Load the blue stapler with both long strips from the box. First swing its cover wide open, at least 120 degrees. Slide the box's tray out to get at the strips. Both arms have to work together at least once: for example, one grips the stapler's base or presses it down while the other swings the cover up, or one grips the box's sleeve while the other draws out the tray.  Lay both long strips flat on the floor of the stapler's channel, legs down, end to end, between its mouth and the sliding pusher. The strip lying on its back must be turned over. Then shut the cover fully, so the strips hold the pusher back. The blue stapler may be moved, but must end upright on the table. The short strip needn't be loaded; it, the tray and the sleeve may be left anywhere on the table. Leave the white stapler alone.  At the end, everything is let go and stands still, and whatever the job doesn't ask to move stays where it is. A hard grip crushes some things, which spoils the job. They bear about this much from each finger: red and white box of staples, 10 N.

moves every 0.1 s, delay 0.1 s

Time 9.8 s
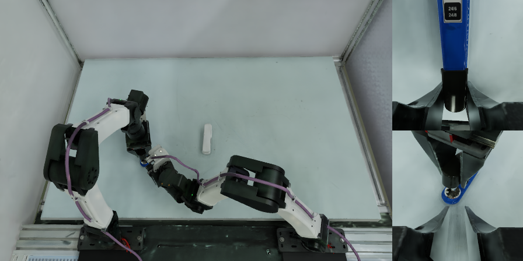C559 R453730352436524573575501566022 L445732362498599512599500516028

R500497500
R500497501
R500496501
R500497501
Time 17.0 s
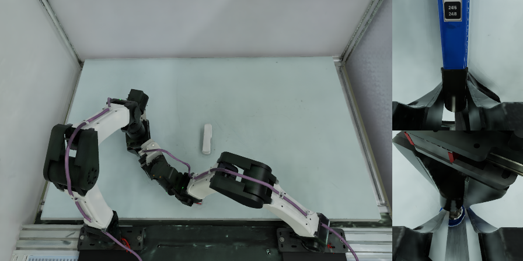C559 R446735360437523574576500565023 L445731363499599513599499515028

R497512497 L500470510
R498512498 L500465513
R499511497 L500462517
R499511497499498498500 L500461519503500499500
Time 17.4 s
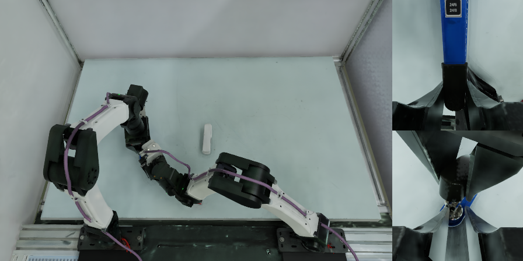C559 R446735360437520575576502564023 L445726364497599512599501515028

R500511496498498497500 L499462523504500499500
R501511496498498496500 L499464526505500499500
R501511496498498496500 L498465532507500499500
R501511496498498496500 L497466537509500499500
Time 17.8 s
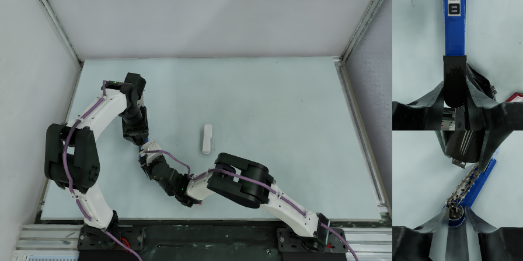C559 R445735360437519575577502564023 L444718369497599512599502515028

R502511496498498496500 L496468543512500500500
R502511496498498496500 L495470548514499500500
R502511496498498496500 L494474553515499500500
R502510496498498496500 L493477558517499500500
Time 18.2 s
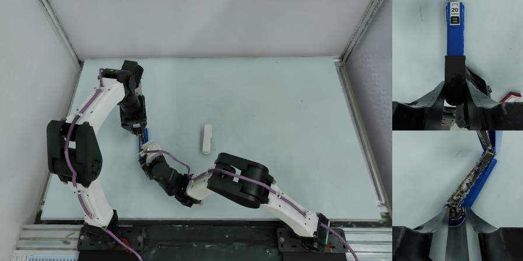C559 R445735360437519575577502564023 L443712376496599515599502514028

R502510496498498496500 L493483562518499501500
R503510497499499497500 L493487565519499501500
R503509497499499497500 L493491567519499501500
R503509497499499497500 L492495570519498501500
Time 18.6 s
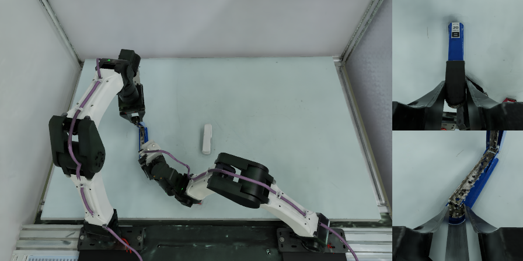C559 R445735360436519575576503565023 L441708385496598521599501513028

R503509497499499497500 L492501569519498501500
R503509497499499497500 L493507566518498501500
R503509497499499497500 L494514558516499501500
R503509497499499497500 L495520551513499501500
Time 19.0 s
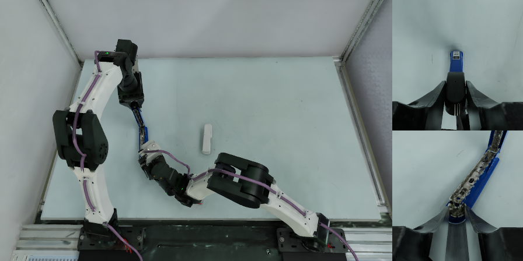C559 R445735360436519575576503565023 L439707399495594533599501514028

R503509497499499497500 L496524542510499501500
R503509497499499497500 L497528534506500500500
R503509498499499497500 L498529525504500500500
R503509498499499497500 L499529518
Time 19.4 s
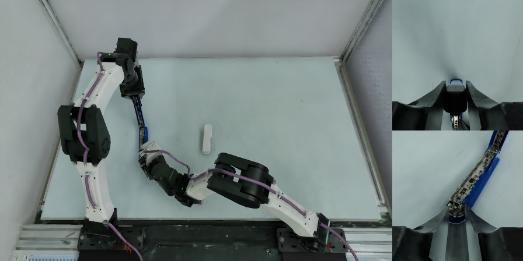C559 R445735360436519574576503565023 L438712411493590544599501515028

R503509497499499497500 L500524509
R503509497499499497500 L501519503
R503509497499499497500 L501516498497500499500
R503509498499499497500 L502514495497500499500
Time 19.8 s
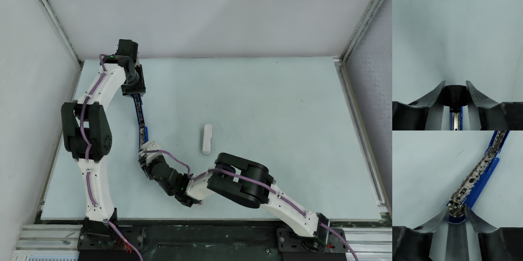C559 R445735360436519574576503565023 L437715416492588547599501515028

R503509498499499497500 L502513495497500499500
R503509497499499497500 L502512494496500498500
R503509497499499497500 L502511492495500499500
R503509498499499497500 L501510492495500499500
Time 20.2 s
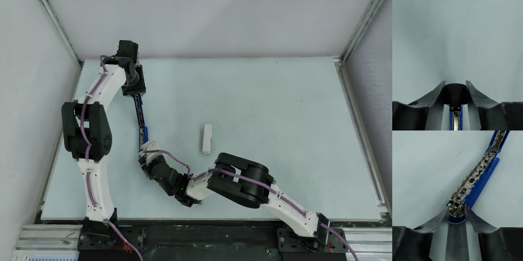C559 R445735360436519574576503565023 L437716417492587548599501516028

R503509497499499497500 L502510492495501499500
R503509497499499497500 L501509492495501499500
R503509498499499497500 L502508492496501499500
R503509497499499497500 L502508492496501499500
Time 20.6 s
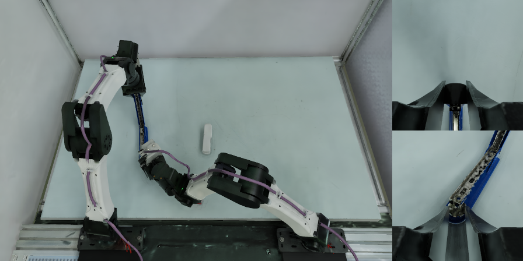C559 R445735360436519574576503565023 L437716417492587548599501516028

R503509497499499497500 L502510495496500499500
R503509497499499497500 L501512497495500499500
R503509497499499497500 L501513499495501499500
R503509497499499497500 L500514500495501499500
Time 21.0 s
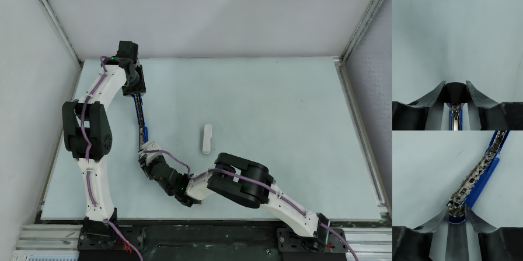C559 R445735360436519574576503565023 L437717418492587549599500516028

R503509498499499497500 L501511497495501499500
R504509498499500497500 L501504496496501499500
R505509499499501496500 L502499496497501499500
R505509500499501496500 L502497496497501499500
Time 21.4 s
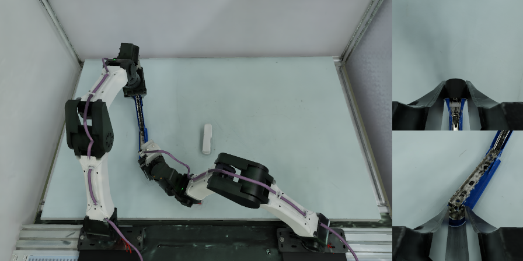C559 R444735359435519573575503566023 L436721419492588547599501516028

R505509500499501496500 L502497496497501499500
R506509500499501496500 L502497496
R505509500499501496500 L502497496
R505509500499501496500 L502497496
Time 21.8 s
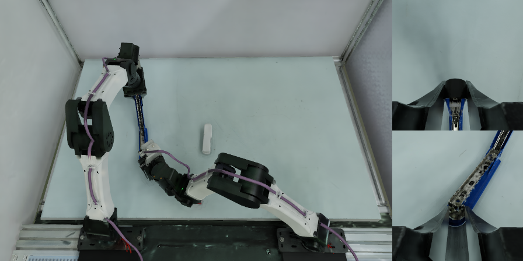C559 R444735359435519573575503566023 L436721419492588546599501516028

R506509500499501496500 L502497496
R506509500499501496500 L501497498
R506509500500501496500 L500497499
R506509501500501496500 L500497499
